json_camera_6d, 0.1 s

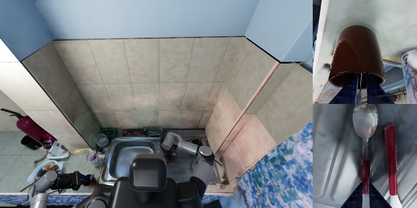R 81 477 1153, 1 70 71, 39 65 -65, 12. L -511 563 966, 45 42 79, -48 -63 61, 15. Camera 1156, -2 -70 -71
{"right": {"position": [0.081, 0.477, 1.153], "rotation": [0.921, -0.286, 0.264, 0.389, 0.652, -0.651], "gripper": 0.012}, "left": {"position": [-0.511, 0.563, 0.966], "rotation": [-0.752, 0.655, 0.077, -0.482, -0.626, 0.613], "gripper": 0.015}}

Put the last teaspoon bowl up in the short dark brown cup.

{"right": {"position": [0.083, 0.476, 1.149], "rotation": [0.920, -0.287, 0.266, 0.391, 0.648, -0.654], "gripper": 0.000}, "left": {"position": [-0.515, 0.558, 0.958], "rotation": [-0.752, 0.655, 0.076, -0.482, -0.625, 0.613], "gripper": 0.015}}
